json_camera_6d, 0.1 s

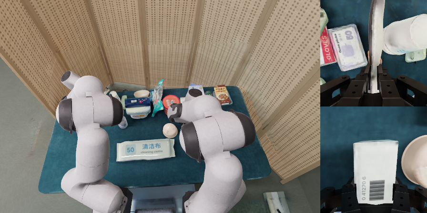R 172 113 1200, -2 56 83, -100 3 -5, 40. L -404 -35 1244, 27 38 88, 96 -14 -24, 8. Camera 1136, 0 -54 -84
{"right": {"position": [0.172, 0.113, 1.200], "rotation": [0.052, 0.826, -0.561, -0.998, 0.030, -0.047], "gripper": 0.040}, "left": {"position": [-0.404, -0.035, 1.244], "rotation": [-0.031, -0.915, 0.402, 0.961, -0.138, -0.240], "gripper": 0.008}}

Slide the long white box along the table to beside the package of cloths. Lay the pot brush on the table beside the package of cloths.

{"right": {"position": [0.173, 0.112, 1.193], "rotation": [0.068, 0.827, -0.559, -0.998, 0.058, -0.036], "gripper": 0.000}, "left": {"position": [-0.399, -0.028, 1.220], "rotation": [-0.034, -0.900, 0.434, 0.956, -0.156, -0.248], "gripper": 0.000}}
